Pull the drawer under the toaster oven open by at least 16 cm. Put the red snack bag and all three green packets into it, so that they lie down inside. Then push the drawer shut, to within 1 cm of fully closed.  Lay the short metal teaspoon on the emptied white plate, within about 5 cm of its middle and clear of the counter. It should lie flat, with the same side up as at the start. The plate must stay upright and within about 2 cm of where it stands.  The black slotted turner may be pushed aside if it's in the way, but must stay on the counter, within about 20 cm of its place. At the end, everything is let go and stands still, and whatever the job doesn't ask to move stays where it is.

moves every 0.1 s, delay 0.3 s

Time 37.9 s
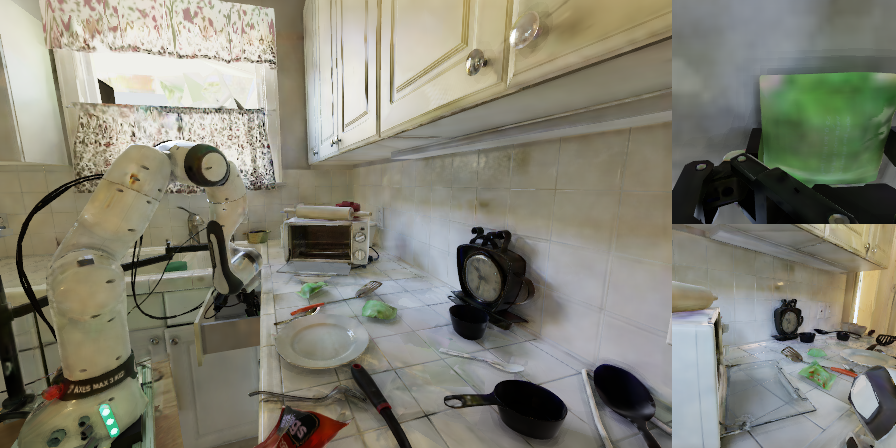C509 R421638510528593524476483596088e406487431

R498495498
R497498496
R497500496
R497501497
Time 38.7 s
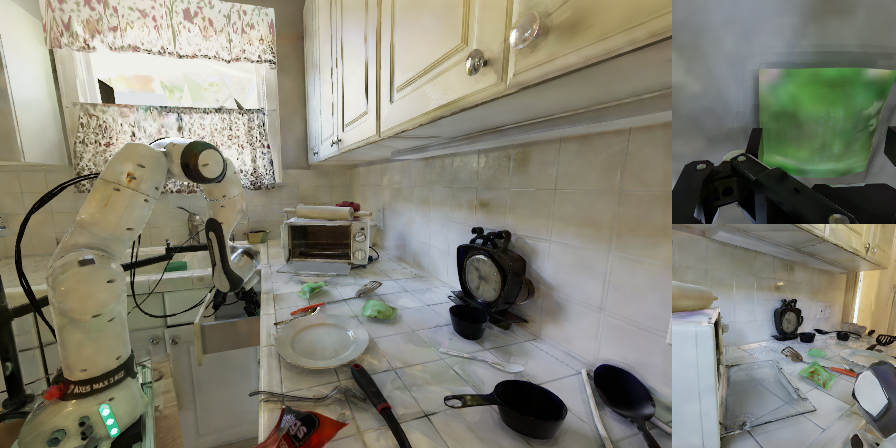C509 R421636510529592526475481595088e404486430

hold
R497494498
R494489497
R484473491
R476459485
R471444477
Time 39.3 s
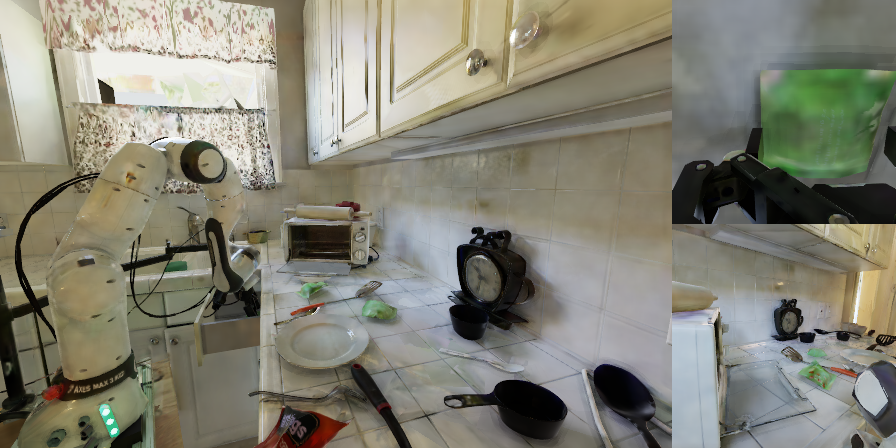C509 R420634510528592527475480595088e403483428

R471433471
R480429466496499497500
R489430463493499495500
R499430460491499494500
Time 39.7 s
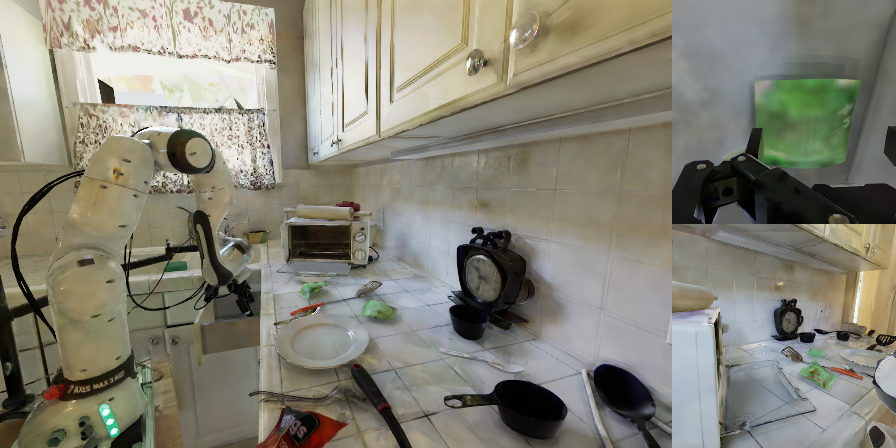C509 R412623508526593527477479595088e395477421

R506430457490499492500
R515429454489499492500
R519427453488499492500
R530432454488497496500
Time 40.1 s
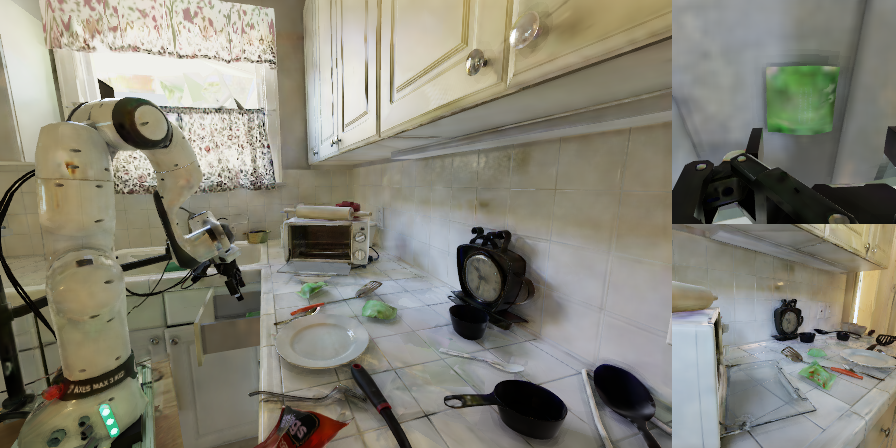C509 R409604501528593522477485596088e378468403

R540439456489496500500
R543456463491494505500
R541472470493493509500
R537482478493493511500
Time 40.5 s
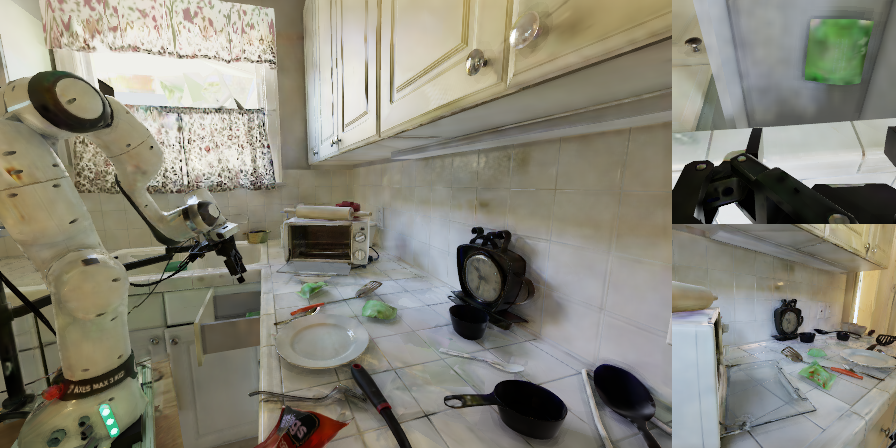C509 R419584489536593512476497597088e363465386

R525490487494494510500
R525492492495494511500
R528494494495493511500
R535495493494493512500
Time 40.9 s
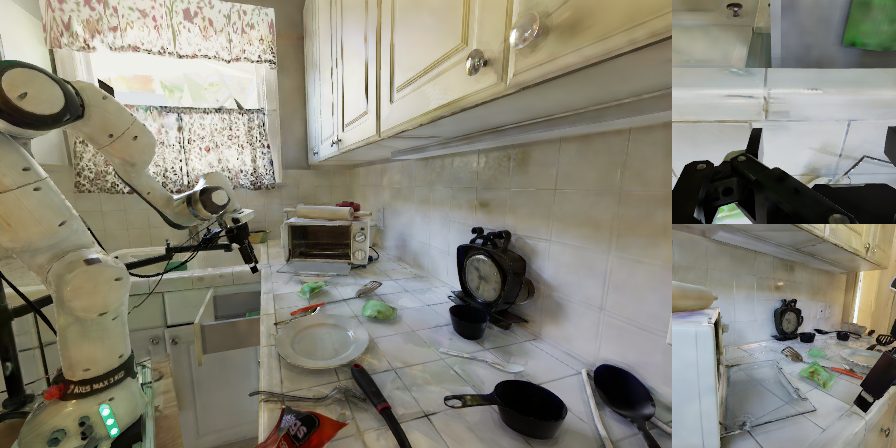C509 R433576479531595509472500596088e362466378

R529497497495494511500
R532498498495494511500
R535499498495494511500
R541499496495494512500
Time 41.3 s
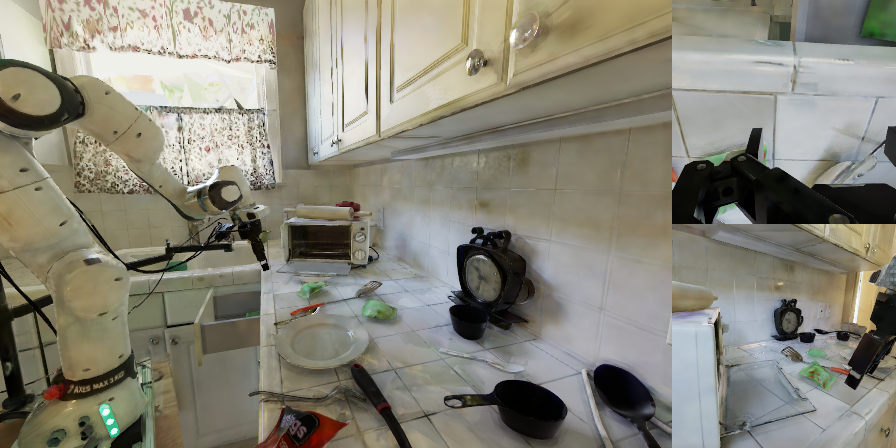C509 R444573475525597508468500595088e365465378

R534500497495495511500
R537500497495495511500
R538500498495494511500
R542500497495494512500
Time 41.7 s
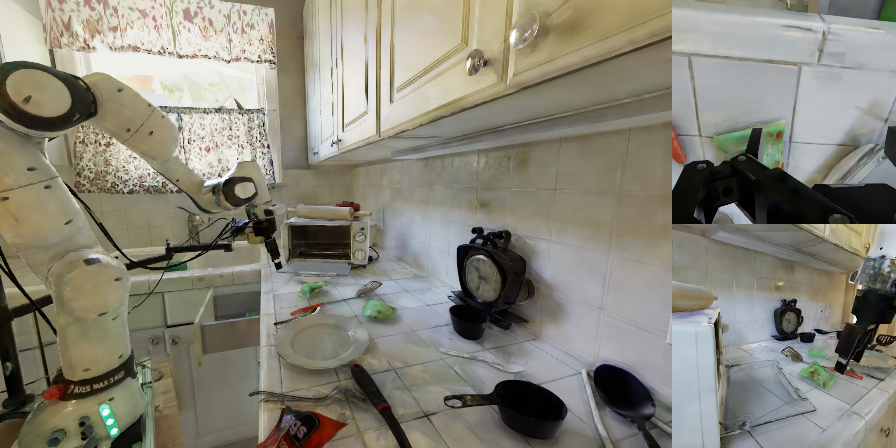C509 R454572471519598506465501594088e370465382

R536500499496494511500
R534501500497495511500
R529502501497495510500
R526501502497495510500
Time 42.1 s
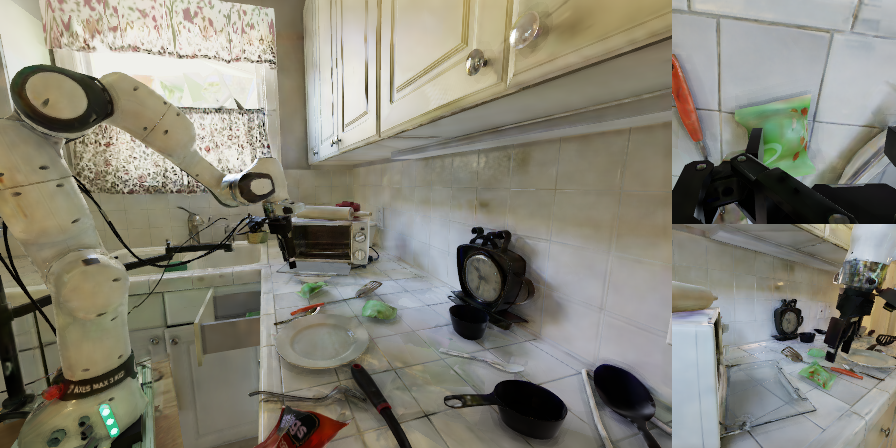C509 R466570468513599504462502592088e376465386

R523501502497495509500
R519502504498495508500
R516502504498496508500
R510503505499496507500
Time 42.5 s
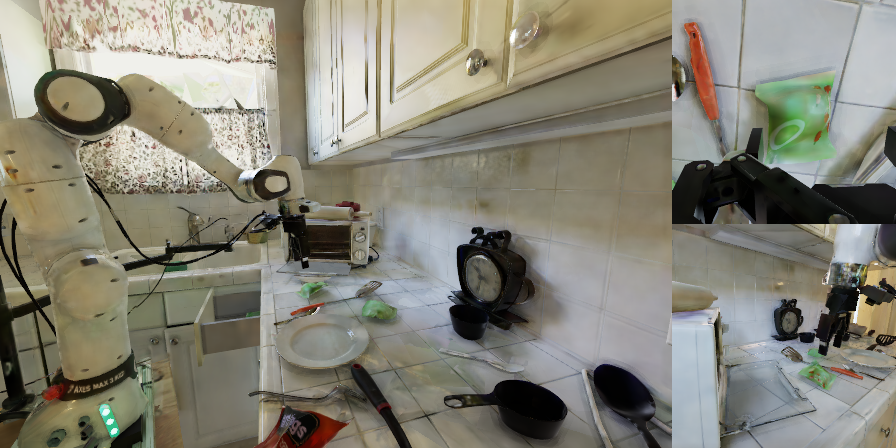C509 R473570466508600502459502591088e381465390

R508502506499497507500
R507502506499497507500
R508502505499497507500
R509502504499496507500
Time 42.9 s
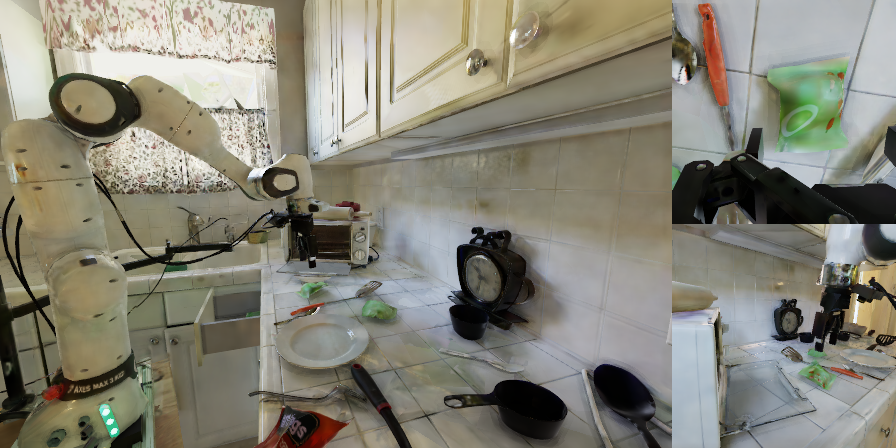C509 R477570465507600501458502591088e383466393

R509503504499496507500
R506503505500497506500
R503503507500497506500
R501503507500497506500
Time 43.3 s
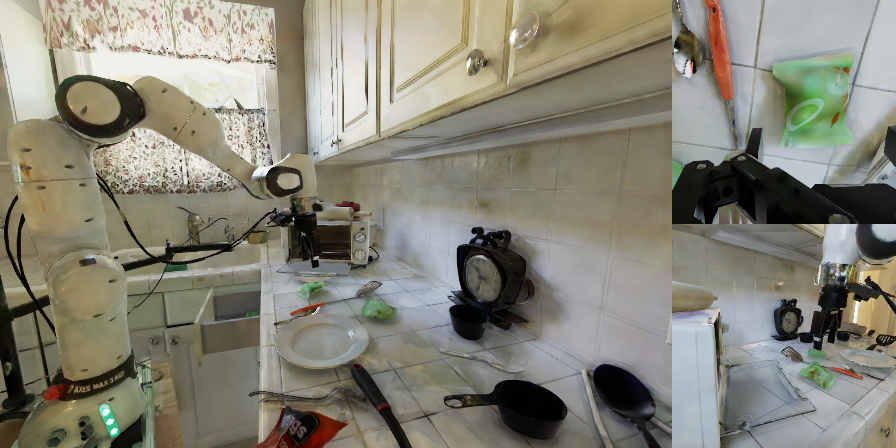C509 R479569464505600500457502590088e384466394

R500503507500497506500
R499503507500498506500
R499503507500498505500
R501503506500498504500
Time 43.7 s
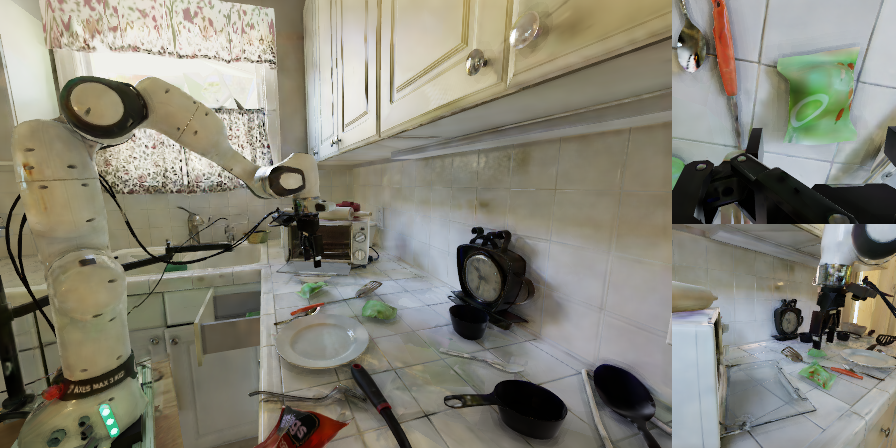C509 R480569464505600500457502590088e386466395

R501503505500498503500
R501502503
hold
hold
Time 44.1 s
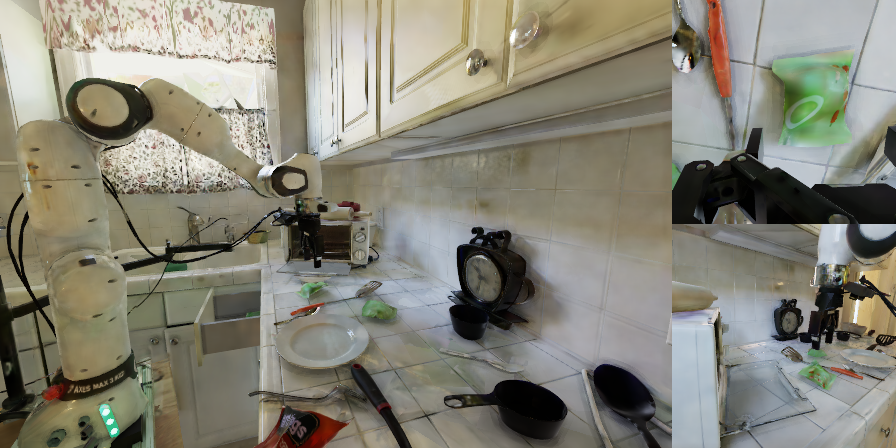C509 R480570466501600500456500590088e387467396

R498498500
R498498500
R498499499
R498499499
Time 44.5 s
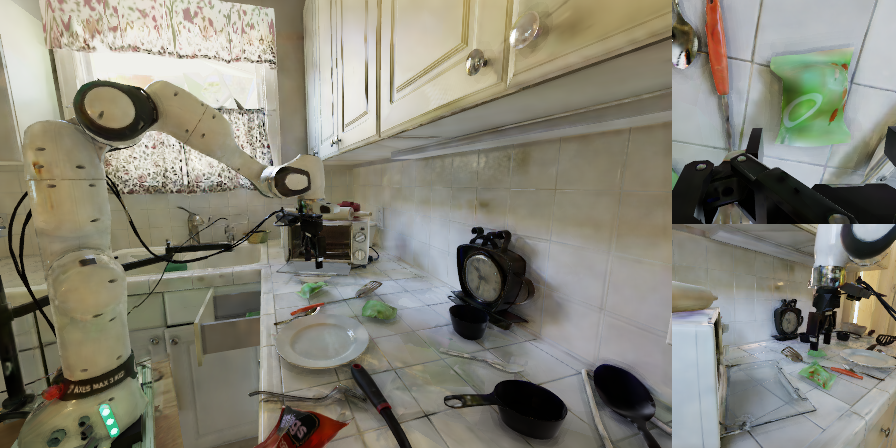C509 R480570466500600500455500589088e388467398

R498499499
R498499499
R498499499
R498499499
R498499499
R498499499
R498500498
R498501498
R498501498
hold
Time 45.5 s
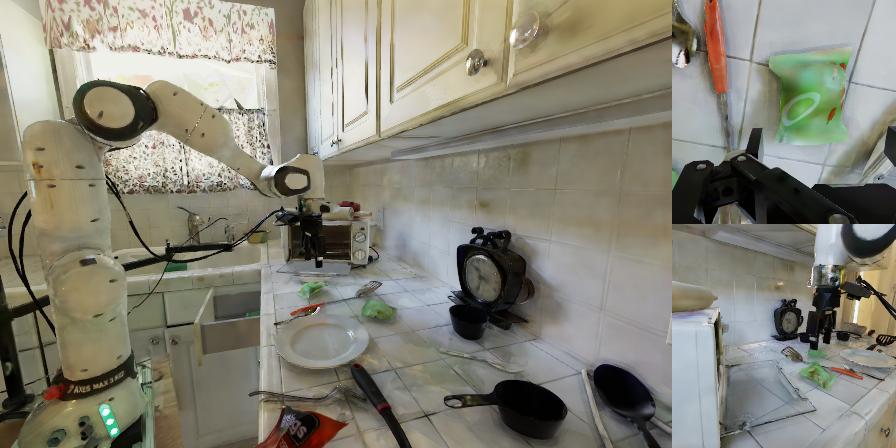C509 R480570467500600500455500589088e388467397

hold
hold
hold
hold
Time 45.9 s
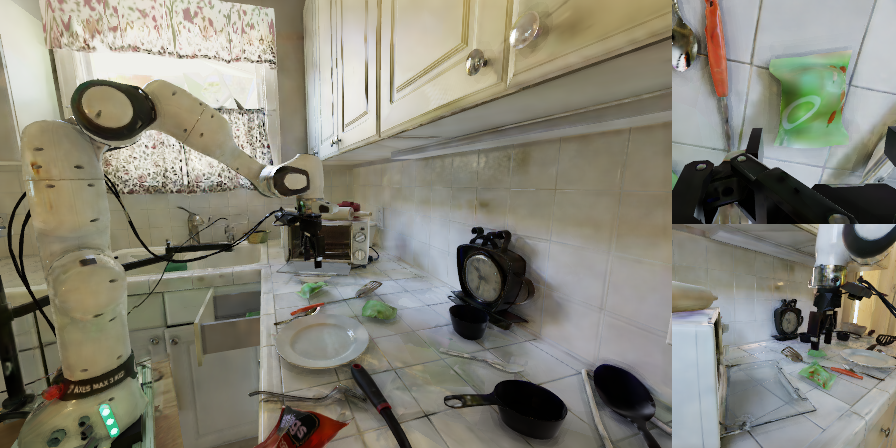C509 R479570466500600500455500589088e387467397

R501504501501501497500
R501508502502501495500
R501518503505500489500
R500527504507499484500
R498532502508498481500
R496534501508498481500
R496532501506498486500
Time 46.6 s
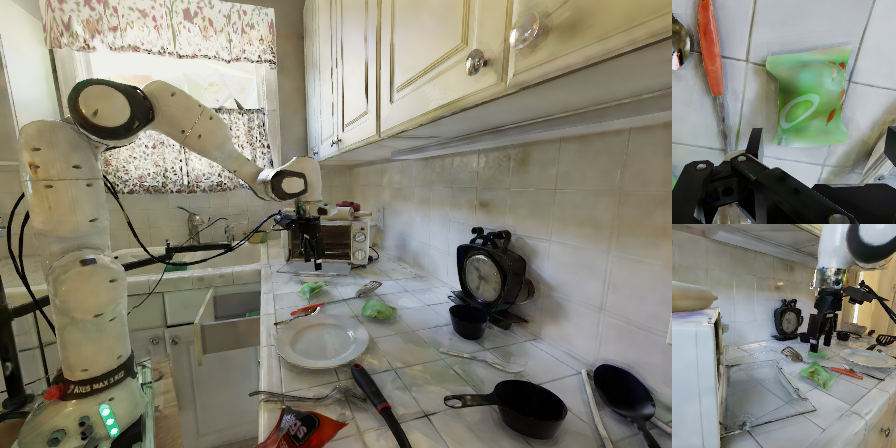C509 R481575467509599506456499590088e386467396

R497528501503498491500
R500522502501499495500
R503514503500499497500
R506514505
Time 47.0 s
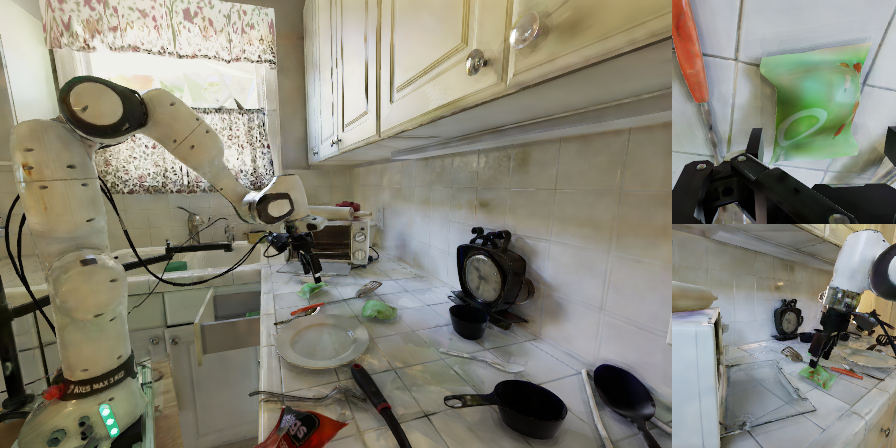C509 R479585467520597512455499589088e385466394

R508514505
R508515505
R508516505
R508516505
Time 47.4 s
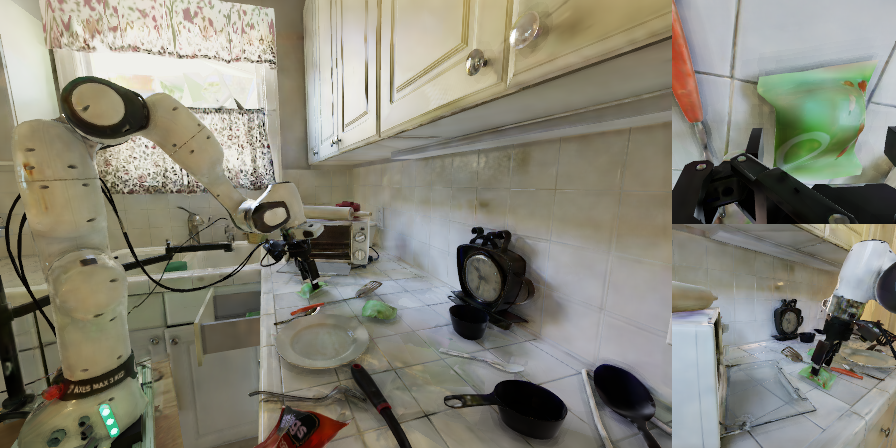C509 R478588467521597512455499589088e386466395

R507512505
R507512504
R507512504
R506510504
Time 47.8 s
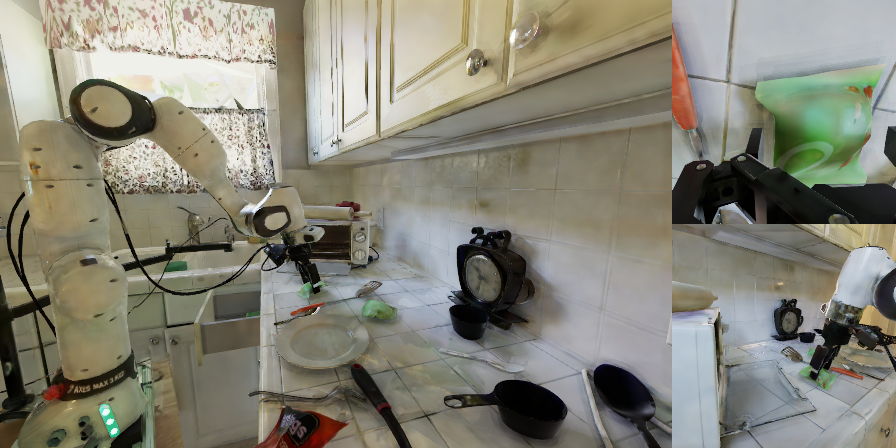C509 R479591467521597512455499589088e387467397

R506508504
R506506504
R506505504
R506504504
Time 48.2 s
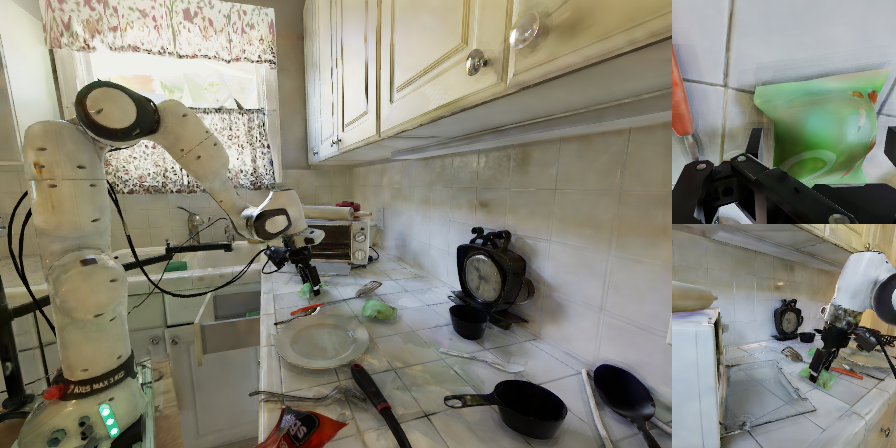C509 R479593467521597512455499589088e388467398

R506504504500499498460
R505504503500499498460
R505503502500499499460
R504502500499500499460
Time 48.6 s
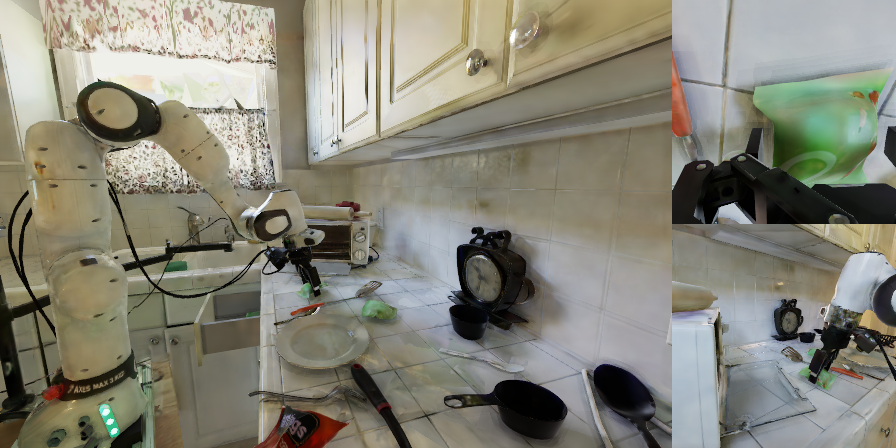C509 R479593468522597512454499589085e389467399

R503502499499500500460
R502502499499500500460
R502502499499500500460
hold
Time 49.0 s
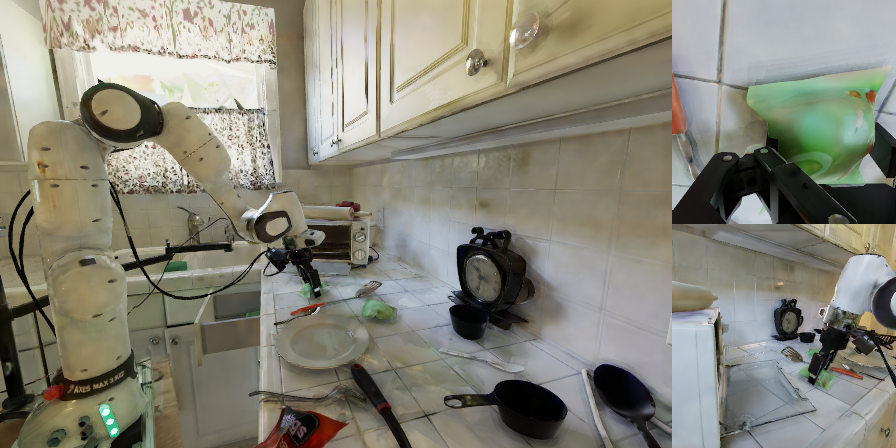C509 R480594468523597512454499589066e389468399

hold
hold
hold
hold
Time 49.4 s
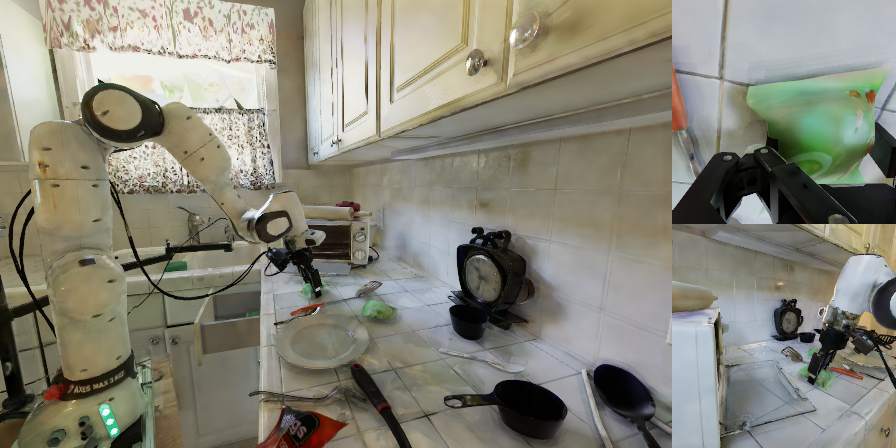C509 R481594469523596512454500589066e389468399

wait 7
R499495499
R498488499
R491471502499502502490
R484454504499504503490
R466441511499505503490
R450434515500506503490
R441448515500505503490
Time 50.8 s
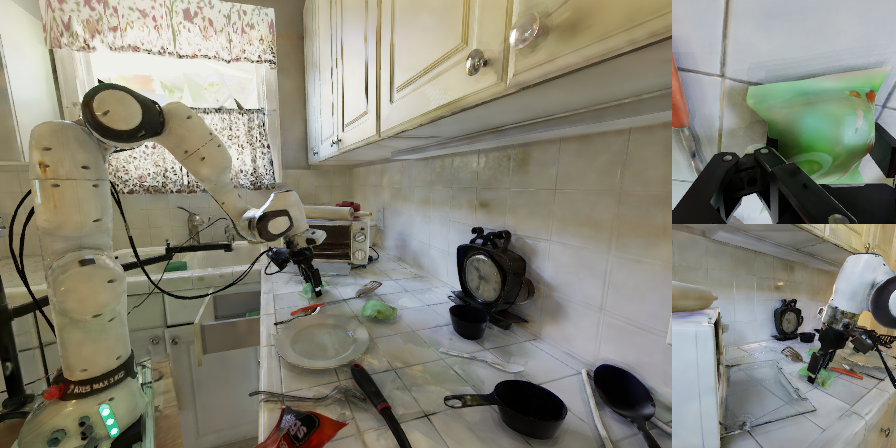C509 R480590469522597510456501590066e387467397

R438465513500504503490
R439481510500504503490
R452491504500503503490
R453495504500503502490
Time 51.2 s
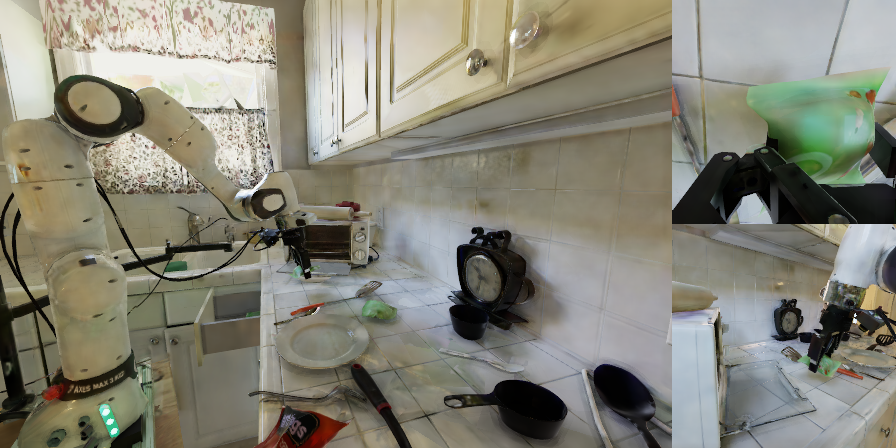C509 R467577476520598508461500592066e380465392

R452495505500503502490
R447495507500503502490
R454493504
R453493504500502502490
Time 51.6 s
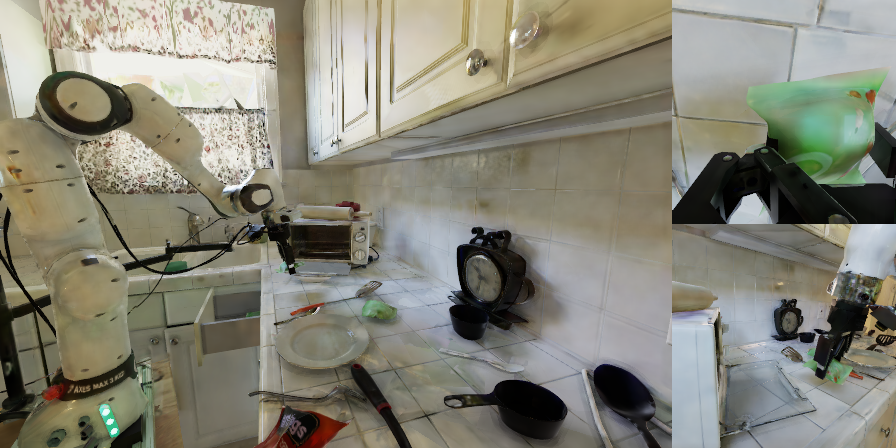C509 R455578480518598506464500593066e376465390

R452493504500503502490
R447494506500504503490
R454493504501503502490
R453494504501503503490
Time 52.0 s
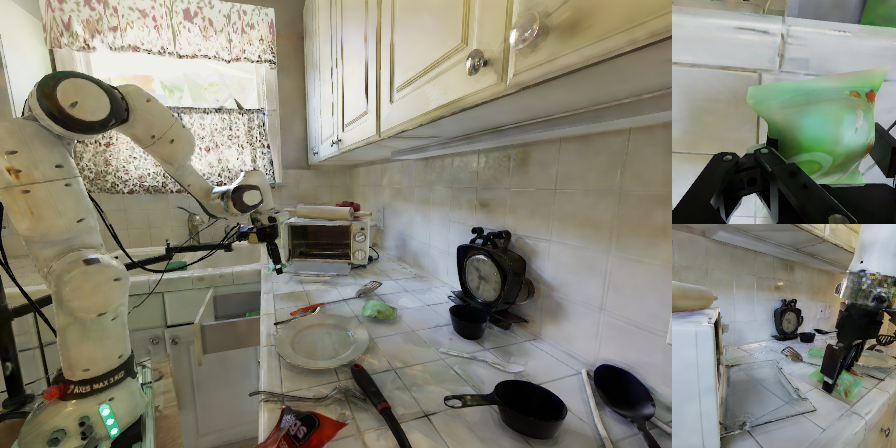C509 R446579483517598505466501594066e374465390

R451496504501503503490
R446498506500504504490
R453497504501503504490
R454502504500504503490
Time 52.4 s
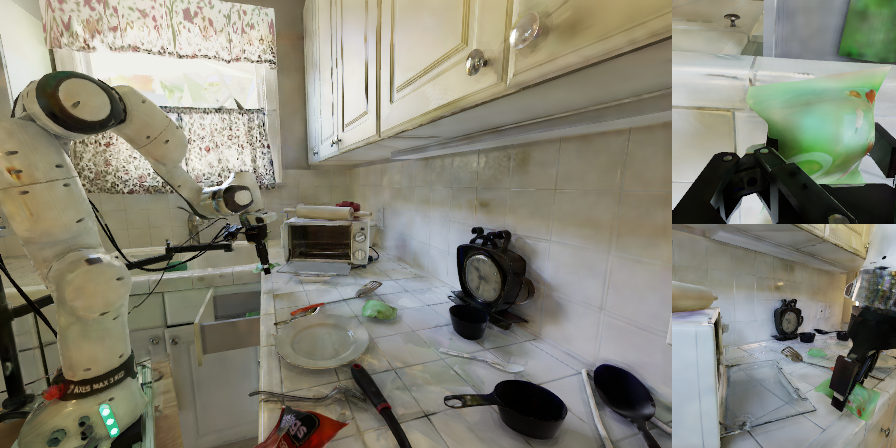C509 R435580487517599504469501595066e372465390

R455508503500504502490
R451514504499504502490
R460512503499503502490
R469521502498502497490
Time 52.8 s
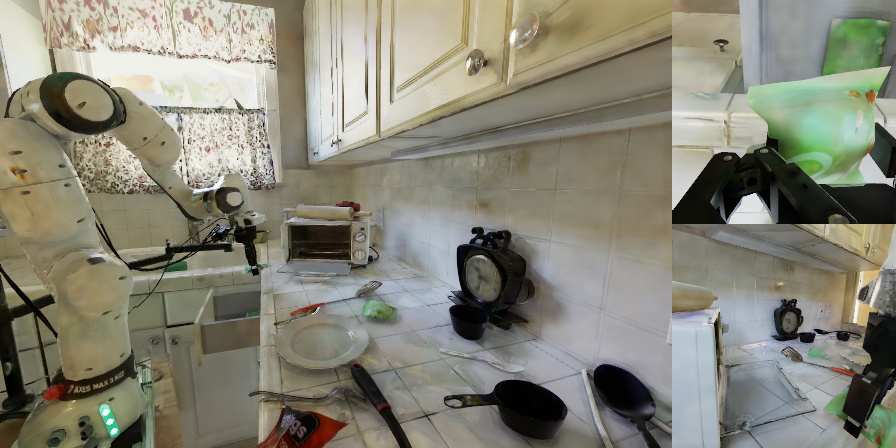C509 R422583490516599502472502596066e370465391

R478530501497501492490
R481539501496499487490
R485531501497499490490
R492534500497499491490
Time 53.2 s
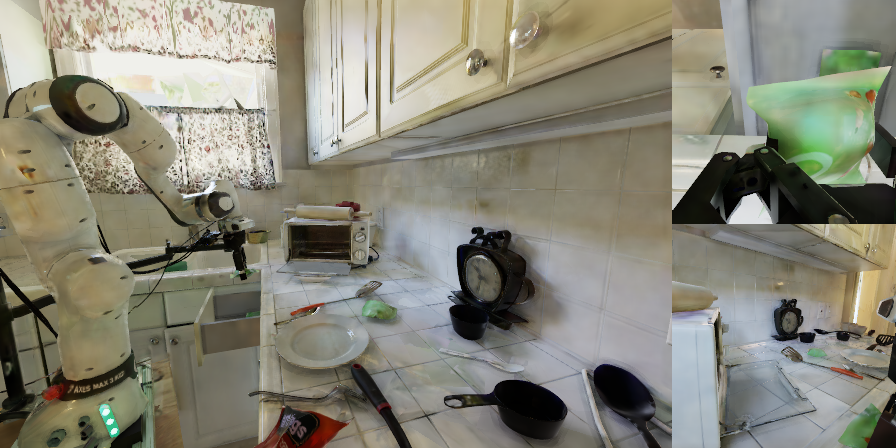C509 R414590491521598498474507596066e371465395

R499535499497499491490
R504540498496499489490
R501533499497499492490
R504534502498499493490
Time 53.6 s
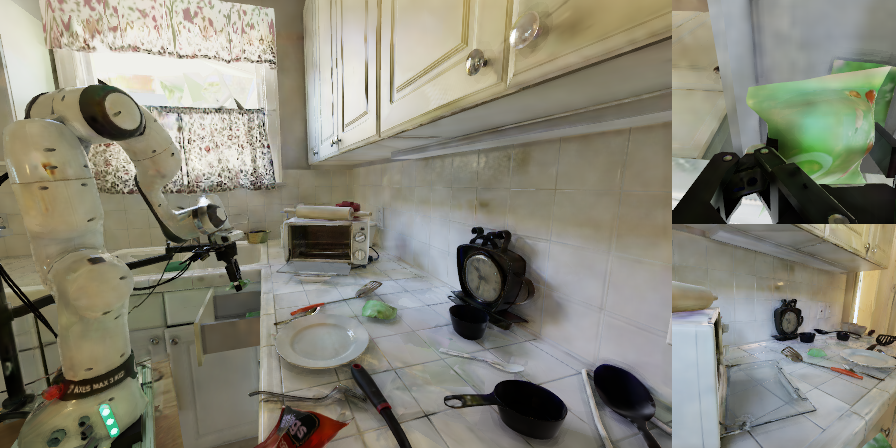C509 R412602490532594493475515595066e375466403

R509535504498499493490
R511528504498499493490
R516530503498500496490
R523530502
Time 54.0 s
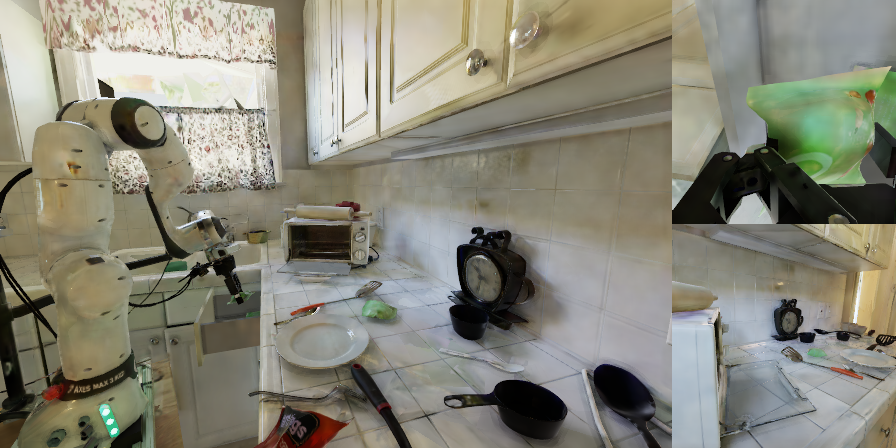C509 R413612489540591491475520595066e380469411

R531529502
R532528502
R525522503
R519519503
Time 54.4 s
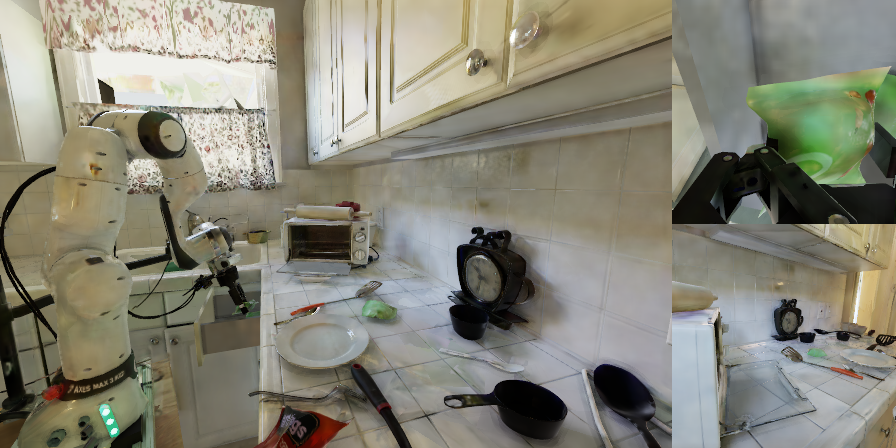C509 R418621489543589489476523594066e387473419

R514515504
R510511503
R506510502
R503509501
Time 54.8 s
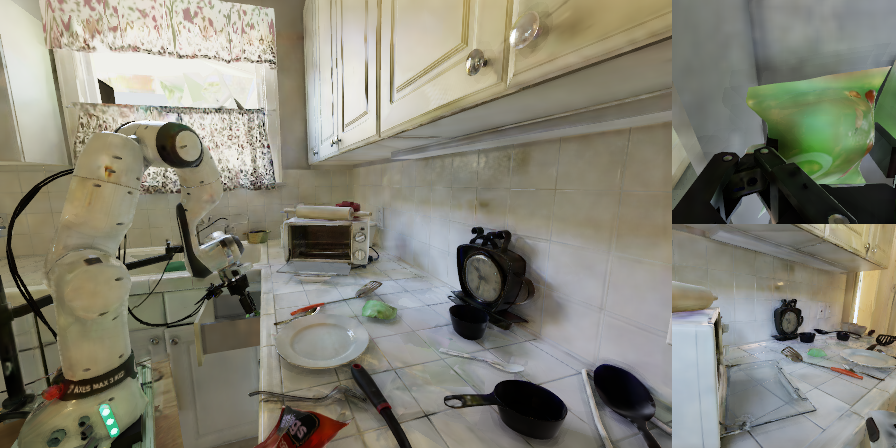C509 R426629489543589488476524594066e394478424

R502508501
R501505501
R501504501
R500504501
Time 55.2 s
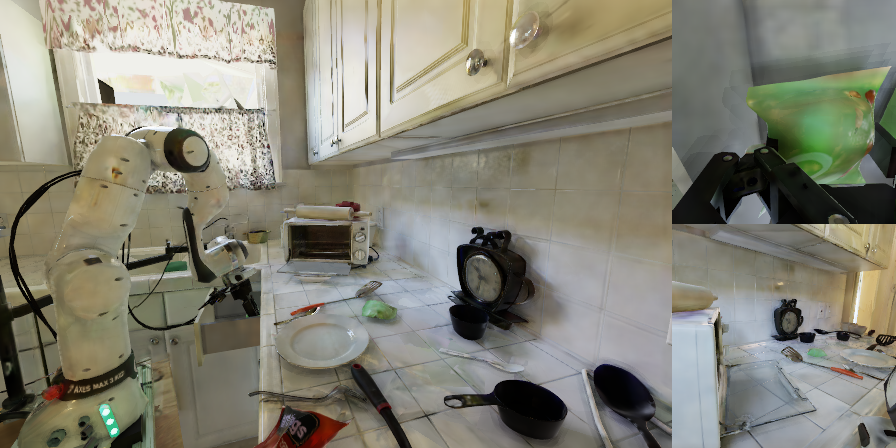C509 R427633488543589488476524594066e396480427

R500505501
R500503501
hold
R499498502501499500514
